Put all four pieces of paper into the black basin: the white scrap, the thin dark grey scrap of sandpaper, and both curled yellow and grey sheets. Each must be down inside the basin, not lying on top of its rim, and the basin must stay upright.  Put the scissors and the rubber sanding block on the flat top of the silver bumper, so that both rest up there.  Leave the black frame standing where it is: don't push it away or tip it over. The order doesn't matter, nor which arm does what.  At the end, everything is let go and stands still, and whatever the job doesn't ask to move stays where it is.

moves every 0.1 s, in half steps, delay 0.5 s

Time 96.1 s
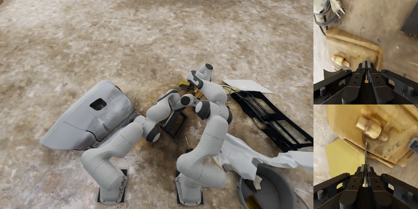C558 R580803490473595514480509402003e587708367 L588810465537573558460568439002e486735356

R509504533506502499497 L495510496
R513504531507502498497 L495508496
R515504530507502498497 L494508495
R515502530507502498497 L494508495
R515502530507502498497 L494508495
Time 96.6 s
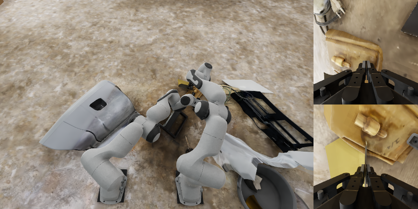C558 R578803490473595512480506402003e586709368 L588810465537573558460568439002e486735356

R515500530507502498497 L494508495
R516498528507502498497 L494508495
R516496528507502498497 L494508495
R517498524507500498497 L494508495
R515500517505500497497 L494508495
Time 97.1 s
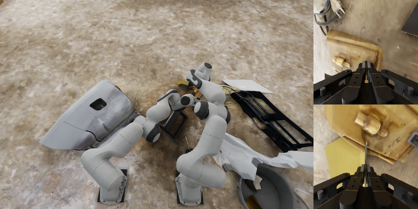C558 R578804490473595512480506402003e585710368 L588810465537573558460569439002e486735356

R514504511 L494508495
R514504508 L494508495
R513506506 L494508495
R513506506 L494508495
R513506506 L494508495
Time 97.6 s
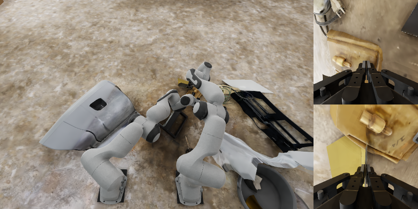C558 R578803493473595513479507402003e584712369 L588810465537573558460569439002e486735356

R513506506 L494508495
R512506504 L494508495
R513506503 L494508495
R513506503 L494508495
R513506503 L494508495
